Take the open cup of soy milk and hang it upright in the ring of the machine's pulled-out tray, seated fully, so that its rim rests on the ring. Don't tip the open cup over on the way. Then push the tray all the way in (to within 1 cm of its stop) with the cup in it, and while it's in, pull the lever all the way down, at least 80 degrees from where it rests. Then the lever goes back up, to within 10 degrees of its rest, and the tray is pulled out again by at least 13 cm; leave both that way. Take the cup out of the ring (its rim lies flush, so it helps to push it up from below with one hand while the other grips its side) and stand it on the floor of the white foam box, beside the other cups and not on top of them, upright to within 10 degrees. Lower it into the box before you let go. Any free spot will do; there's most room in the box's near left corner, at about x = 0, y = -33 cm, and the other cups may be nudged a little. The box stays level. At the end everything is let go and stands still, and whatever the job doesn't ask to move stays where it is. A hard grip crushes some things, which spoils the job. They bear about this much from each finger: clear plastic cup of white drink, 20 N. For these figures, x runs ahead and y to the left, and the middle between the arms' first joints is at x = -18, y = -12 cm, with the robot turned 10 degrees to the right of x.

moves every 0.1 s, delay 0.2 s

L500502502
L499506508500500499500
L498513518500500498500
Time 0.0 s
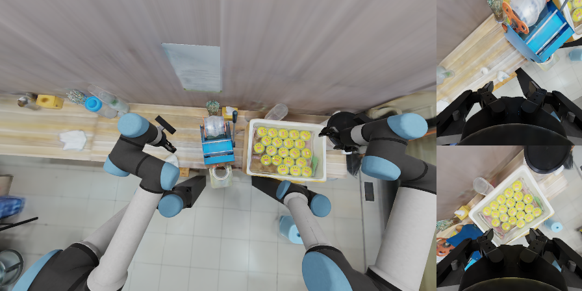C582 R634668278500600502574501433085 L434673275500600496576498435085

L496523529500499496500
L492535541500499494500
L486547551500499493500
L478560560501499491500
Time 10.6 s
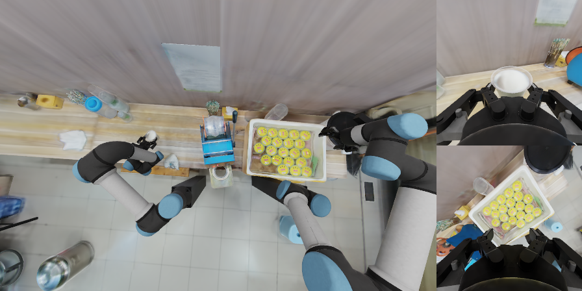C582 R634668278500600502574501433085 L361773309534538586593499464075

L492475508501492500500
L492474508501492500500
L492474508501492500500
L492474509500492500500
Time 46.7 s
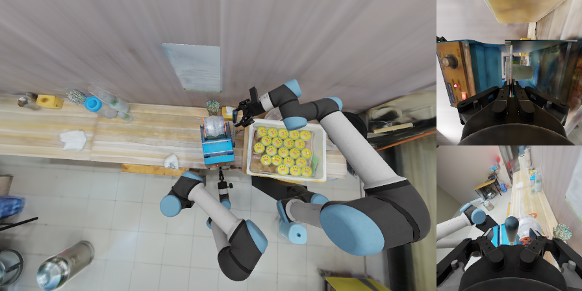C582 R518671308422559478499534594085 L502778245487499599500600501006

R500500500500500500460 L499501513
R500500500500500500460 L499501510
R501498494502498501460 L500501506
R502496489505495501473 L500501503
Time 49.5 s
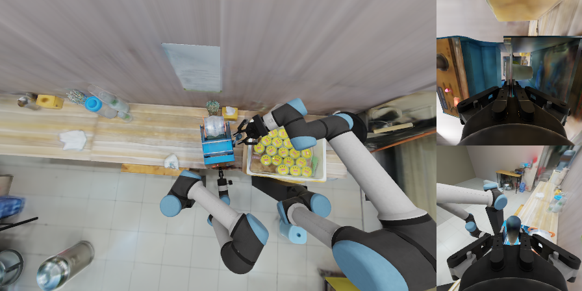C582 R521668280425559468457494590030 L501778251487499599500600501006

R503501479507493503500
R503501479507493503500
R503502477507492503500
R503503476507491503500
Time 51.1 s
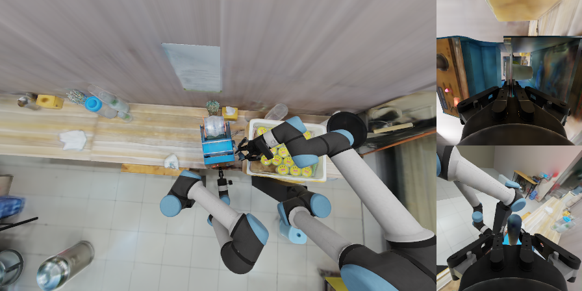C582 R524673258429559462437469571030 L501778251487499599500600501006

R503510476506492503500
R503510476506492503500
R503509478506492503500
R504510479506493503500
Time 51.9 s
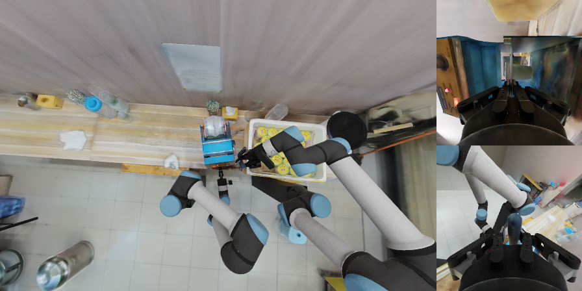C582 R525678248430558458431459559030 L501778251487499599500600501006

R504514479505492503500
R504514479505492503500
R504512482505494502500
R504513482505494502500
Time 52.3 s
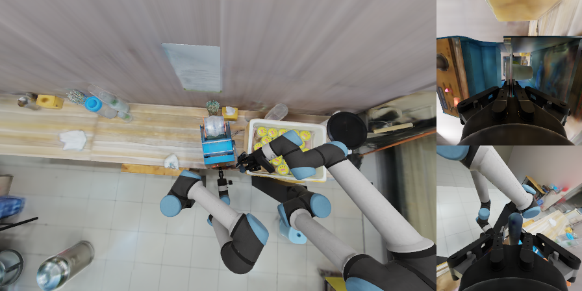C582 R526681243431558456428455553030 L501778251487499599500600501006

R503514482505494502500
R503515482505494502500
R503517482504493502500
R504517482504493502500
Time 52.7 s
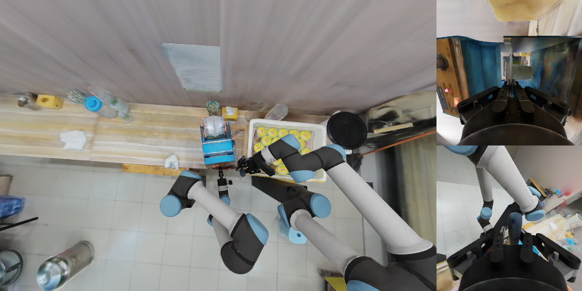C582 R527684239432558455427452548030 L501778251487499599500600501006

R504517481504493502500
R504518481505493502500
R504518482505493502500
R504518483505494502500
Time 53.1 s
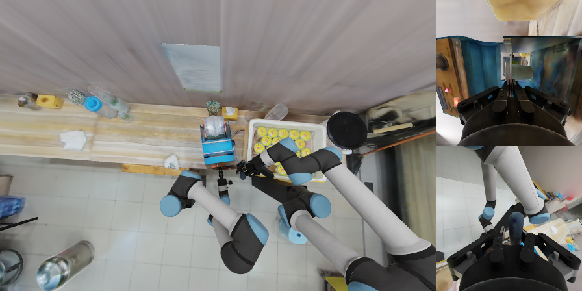C582 R527688235433558453425449542030 L501778251487499599500600501006

R504519484504494502500
R504520484504494502500
R504520484504494502500
R504521484504493502500
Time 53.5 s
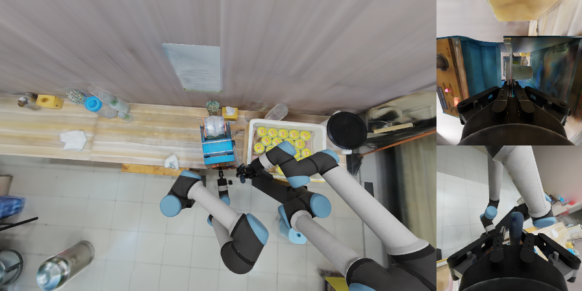C582 R528692231435558452425446537030 L501778251487499599500600501006

R504522485504493502500
R504522485504493502500
R504521486504494502500
R503517489503495501500
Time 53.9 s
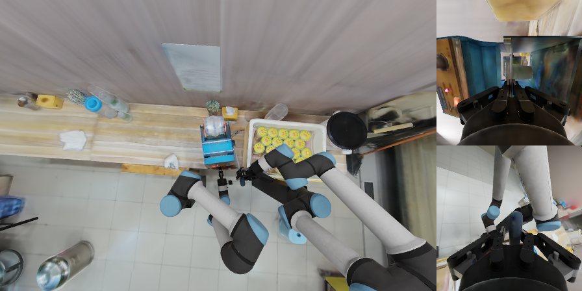C582 R528697227436558450424443531030 L501778251487499599500600501006

R503516490502496501500
R503516491502496501500
R503516492502496501500
R503516492502496501500
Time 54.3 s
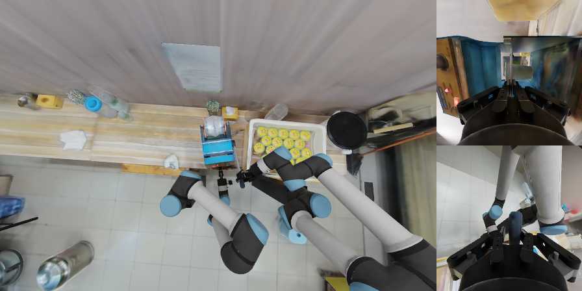C582 R528701224437558449424441526030 L501778251487499599500600501006

R503515493503496501500
R503514494503497501500
R503513495502497501500
R502513495502497501500
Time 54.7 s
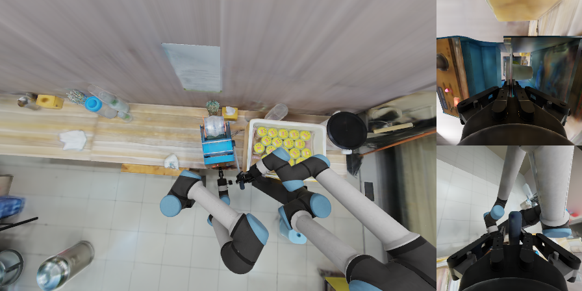C582 R529704222437558448424439523030 L501778251487499599500600501006

R502512496502498501500
R502511496
R502510497502498500500
R503509497
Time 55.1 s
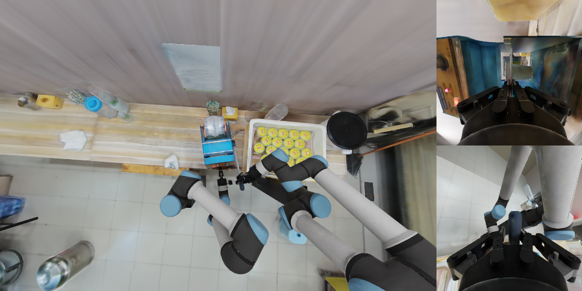C582 R529707221438558448425438521030 L501778251487499599500600501006

R503508497
R503507498501498500500
R503507498
R503507498
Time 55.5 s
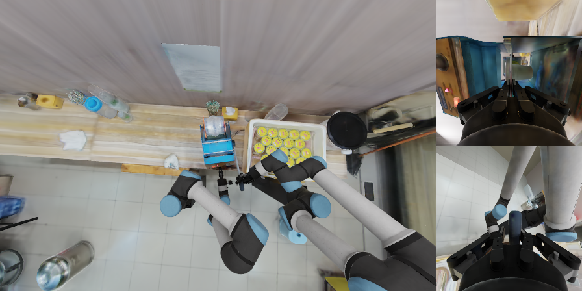C582 R529708220438558448425437519030 L501778251487499599500600501006

R502507498
R502506498501499500500
R502506498
R502506498
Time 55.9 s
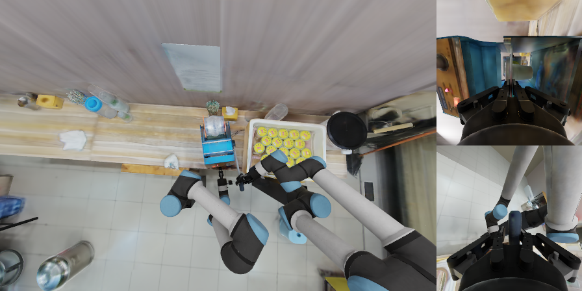C582 R529709220438558447425436518030 L501778251487499599500600501006

R503506498
R503506498501499500500
R503506498
R503506498
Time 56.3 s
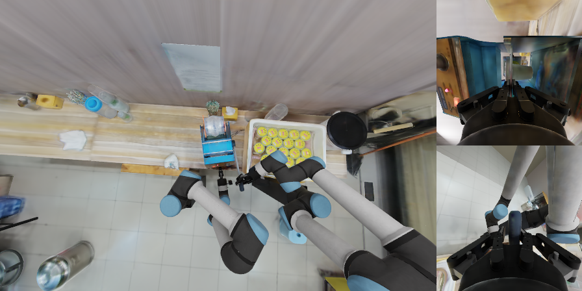C582 R529710219438558447425436517030 L501778251487499599500600501006

R503506498501498500500
R502505498
R502504499
R502504499
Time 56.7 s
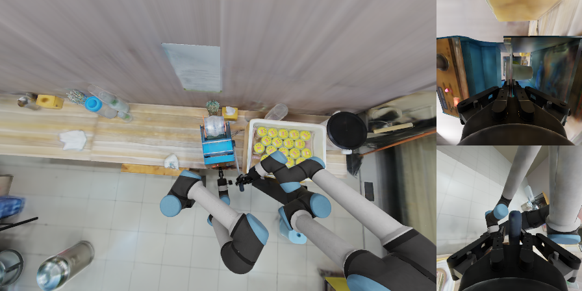C582 R529711219438558447426435516030 L501778251487499599500600501006

R502503499
R503503500
R503502500
R503502500
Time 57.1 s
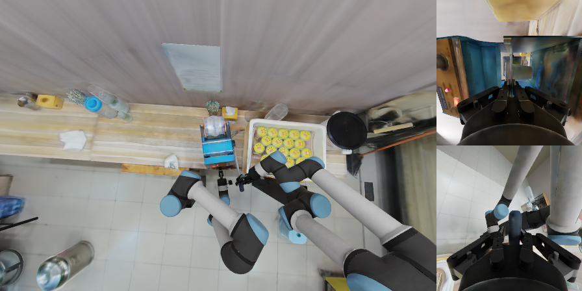C582 R529712219438558447426435515030 L501778251487499599500600501006

R503502500
R503502500
R503502500
R503502500
R503502500
R503502500
R502497502499501498500
R502491505498503497500
R501486507497504496500
R501482510497505496500
R501480511497505496500
R501479512497505496500
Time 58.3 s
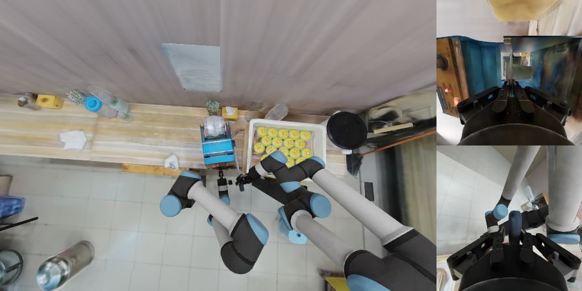C582 R529710219438558447425436518030 L501778251487499599500600501006

R501478512497505496500
R501477513497505496500
R501482510498504497500
R501482511498504497500
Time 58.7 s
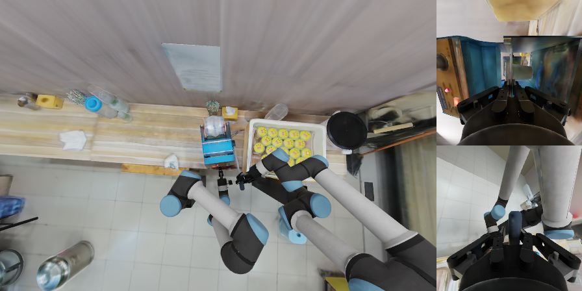C582 R529705222437558448424439523030 L501778251487499599500600501006

R500482511498505497500
R500481513497505497500
R500480514497506497500
R500479515497506497500
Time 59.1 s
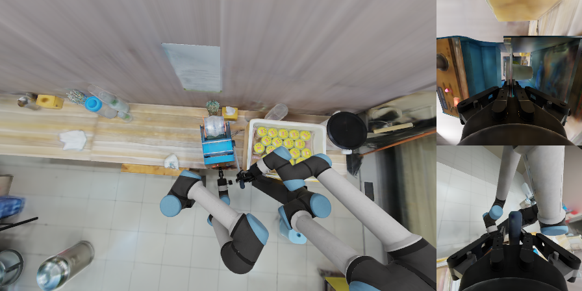C582 R528701224437558449424441527030 L501778251487499599500600501006

R499479516497506497500
R499479516497506497500
R499478516497506497500
R500483513498505497500
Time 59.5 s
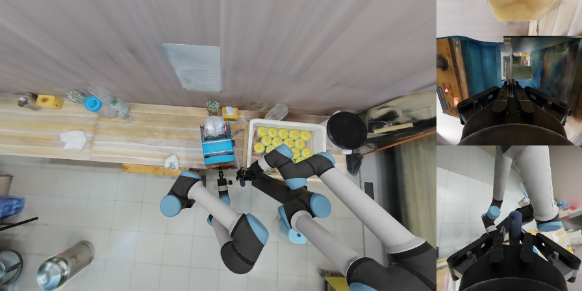C582 R528696227435558450424443532030 L501778251487499599500600501006

R500483514498505497500
R499483515497505497500
R499482516497506497500
R499481518497506497500
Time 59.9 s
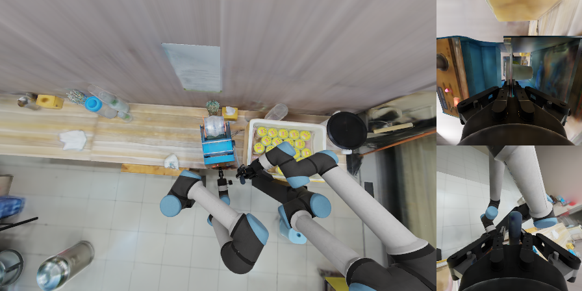C582 R528693231435558452424446537030 L501778251487499599500600501006

R499481519497507497500
R499480519497507497500
R499480520497507497500
R499480520496507497500
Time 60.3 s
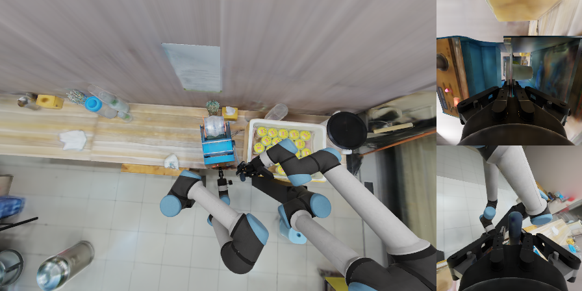C582 R527689234434559453425449542030 L501778251487499599500600501006

R499484516497505498500
R499485516497505498500
R498486517497506498500
R498485519496506498500
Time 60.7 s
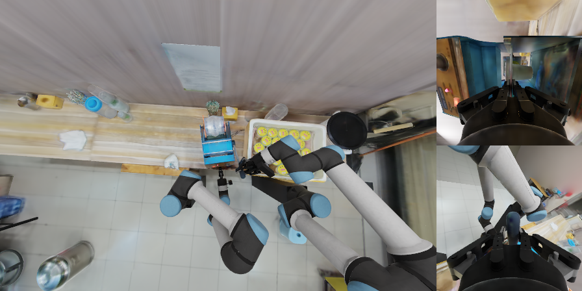C582 R527685238433559455426452548030 L501778251487499599500600501006

R498485521496507497500
R498484522496507497500
R498484522495507497500
R498484522495507497500
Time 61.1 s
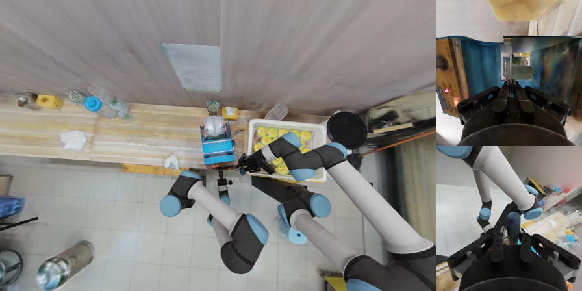C582 R526682242432558456428455553030 L501778251487499599500600501006

R498486520496507497500
R498486521496507497500
R498487521496507497500
R498487523495508497500
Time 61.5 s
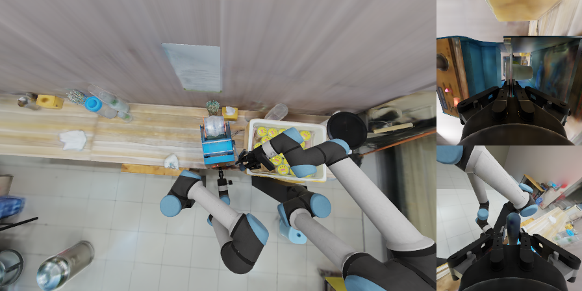C582 R525678247431558458430459559030 L501778251487499599500600501006

R498487523495508497500
R498487524494508497500
R498487524494508497500
R498488523495507497500
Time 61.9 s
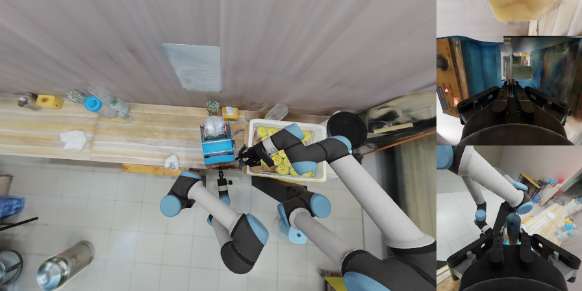C582 R525676252430559460433463564030 L501778251487499599500600501006

R498488523495508497500
R498489524495508497500
R498489525494508496500
R498490526494509496500
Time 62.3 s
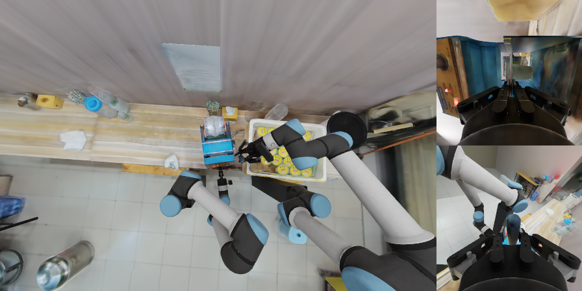C582 R524673257429558461436468570030 L501778251487499599500600501006

R498490526494509496500
R498490526494509496500
R499492520495507497500
R499492521495507497500
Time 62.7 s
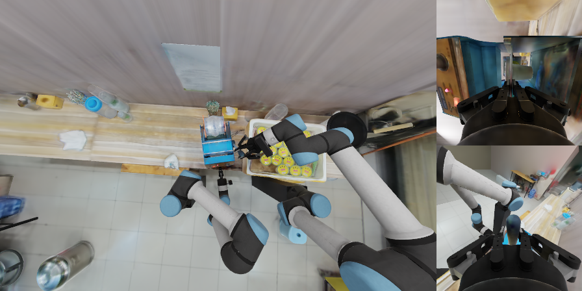C582 R523671262428559463440474576030 L501778251487499599500600501006

R499493521495507497500
R498493524494508497500
R498493525493509497500
R498493527493509497500
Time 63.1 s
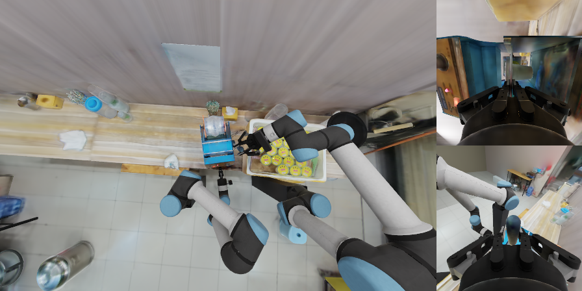C582 R523670266427559464444479580030 L501778251487499599500600501006

R498493524494508497500
R499494524494508497500
R498495524493509497500
R498495525493509497500
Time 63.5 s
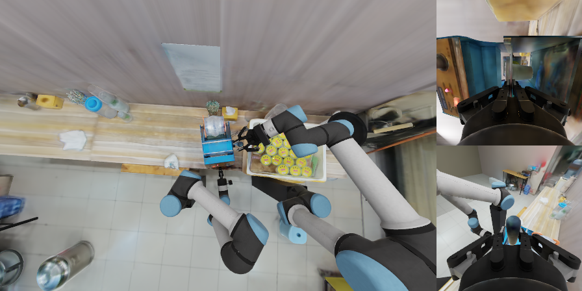C582 R522669272426558466450486585030 L501778251487499599500600501006

R498495527492510497500
R498495527492510496500
R499496522494508497500
R499497522494508497500
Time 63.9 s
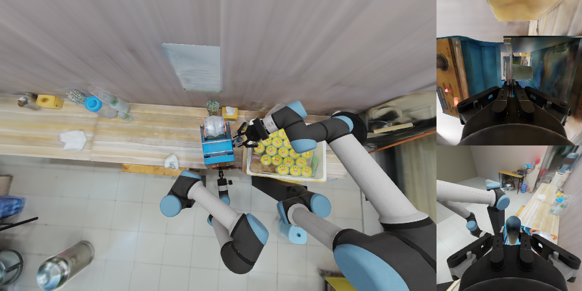C582 R521668278426558468456493589030 L501778251487499599500600501006

R499497523494508497500
R498498525493509497500
R498498526492510497500
R498498526492510497500
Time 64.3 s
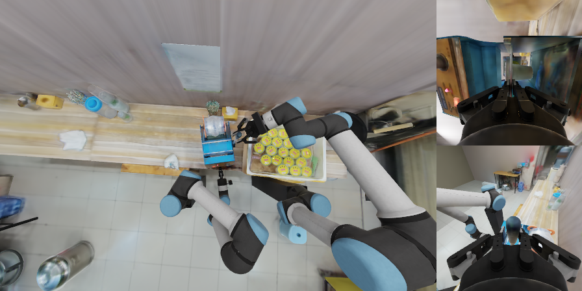C582 R521668283425558469462499592030 L501778251487499599500600501006

R498499526491510496500
R498499527491510496500
R498500527491511496500
R498500527491511496500
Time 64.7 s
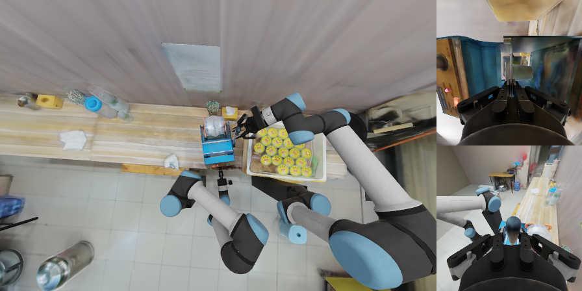C582 R520668288424558471469507595030 L501778251487499599500600501006

R499500526492510497500
R499501526492510497500
R499502526492510497500
R498502526491510497500
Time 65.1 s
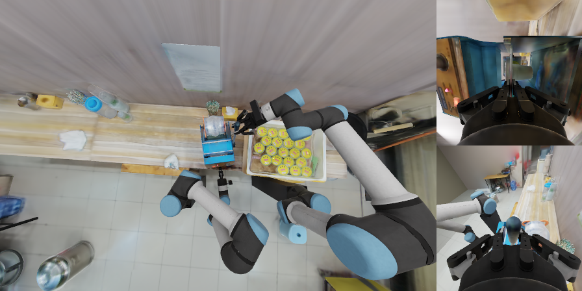C582 R519669293424559472477515596030 L501778251487499599500600501006

R498503527491511497500
R498502525492510497500
R499501520494508498540 L501500494
R500500514496505499540 L502500488
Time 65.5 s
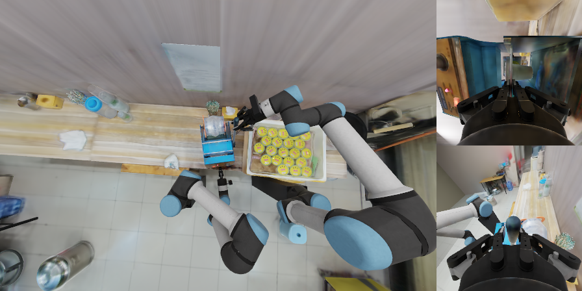C582 R519670299423559474485523596030 L501778251487499599500600501006

R500498509498503499540 L503500482
R501498506499502500540 L503500478
R501497504500501500540 L503500475
R501497504501501500527 L504500474
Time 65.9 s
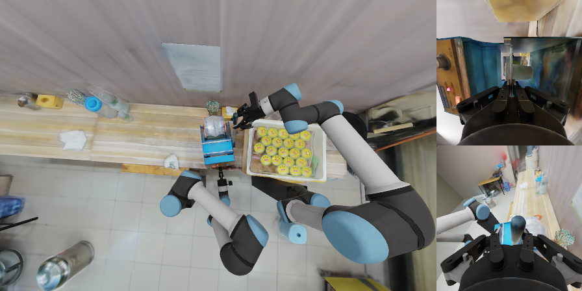C582 R518671303423559476491528596051 L502778249487499599500600501006

R501497503501500500515 L503500474
R506494503501500500513 L504500473
R510492503 L504500473
R515490503 L504500473
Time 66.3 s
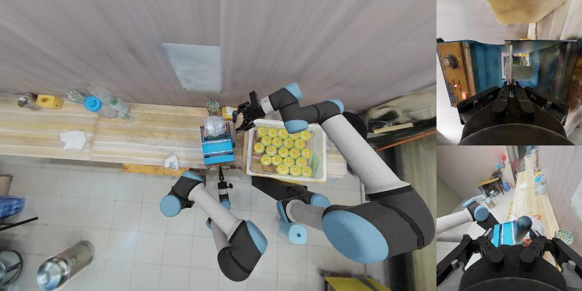C582 R518670303423559476492528596084 L502778243487499599499600501006

R518488502 L504500473
R519487502 L504500472
R520486502 L504500472
R519486502 L504500473
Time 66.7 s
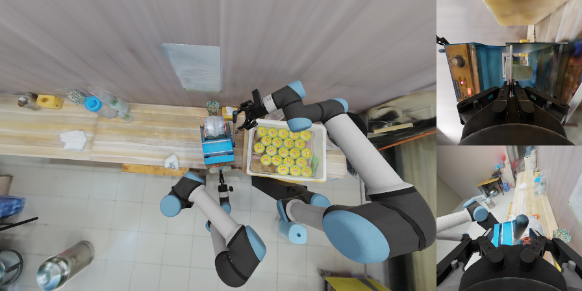C582 R521669305422559476492528596085 L503778238487499599499600501006

R517492497503500500500 L504500473
R515498491504500499500 L504500473
R513503486505501499500 L504500472
R512508482505501499500 L504500472
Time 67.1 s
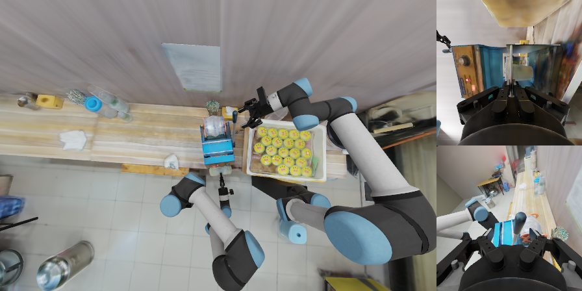C582 R526666305422559477492527596085 L504778232487499599499600501006

R511510481505501499500 L504500472
R511512480505501499500 L504500472
R511512480505501498500 L504500473
R510513480505501498500 L504500472
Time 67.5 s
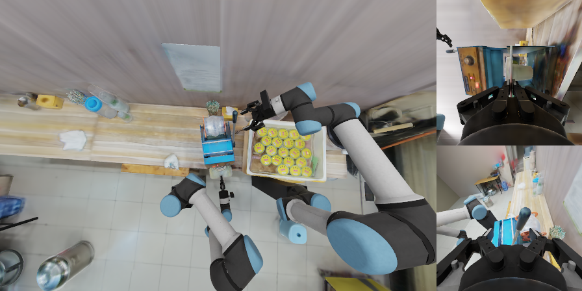C582 R528667303423560480493524597085 L504778227487499599500600501006

R509514479505501498500 L504500472
R508515479505501498500 L504500472
R507516478506501499500 L504500472
R507516478506501499500 L504500472
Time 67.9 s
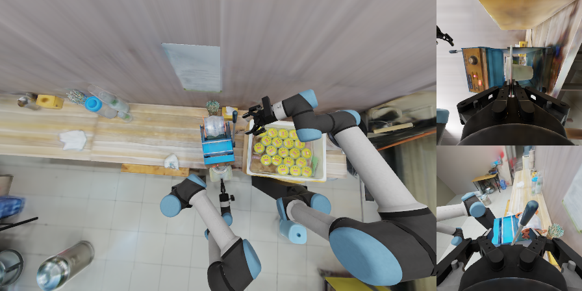C582 R531670298423562483494519598085 L505778220487499599500600501006

R507516478506501499500 L504500471
R506516478505501499500 L504500472
R506516478505501498500 L503500476
R506516478504502498500 L503500481
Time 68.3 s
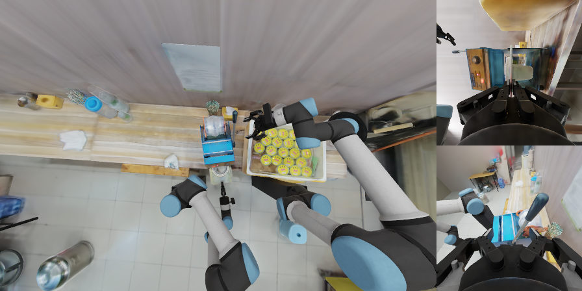C582 R532673294423563487495514599085 L506778215487499599500600501006

R505516478504502498500 L502500484
R504515479504502498500 L502500488
R503515479504502499500 L501500490
R503516478504502499500 L501500491
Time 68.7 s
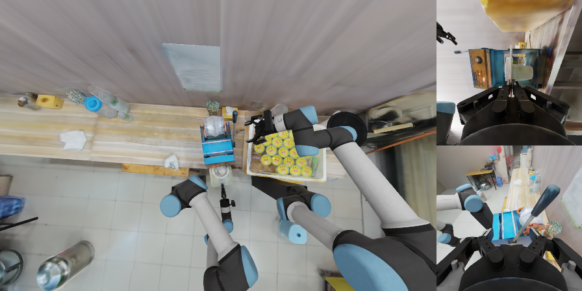C582 R534676290424565491497510599085 L507778211487499599500600501006

R503516478503502499500 L501500492
R503515479503502499500 L501500493
R502515479503503499500 L501500494499500500524
R501516478503503498500 L501500495499500500524
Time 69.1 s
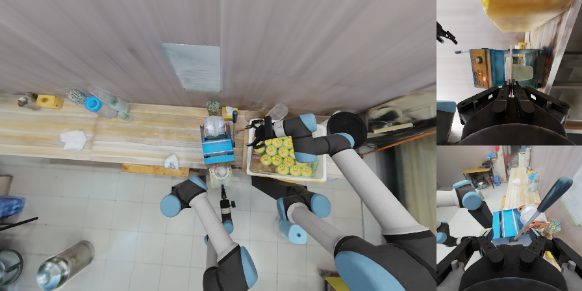C582 R535679286424565495499507600085 L507778209487499599500600501006

R501516477503503498500 L501500496499500500524
R501515479502503498500 L501500496499500499524
R500515478502503499500 L501501490499500500517
R500516478502504499500 L502501485499500501500
